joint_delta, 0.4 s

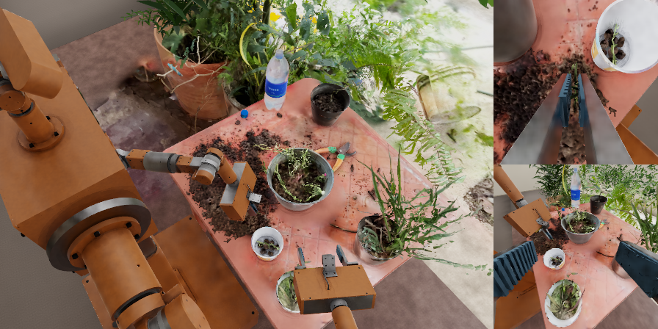R joints 104 -73 -55 -104 73 110 -60, 386 -343 297, 44 75 -50, 86 -50 0, 88. L joints -92 -114 144 -89 12 86 -3, 375 -77 87, 22 -33 -92, -77 -64 4, 7. Camera 67 -482 1189, 30 43 -85, 82 -57 0

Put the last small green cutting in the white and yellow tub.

L481462626623511385398498
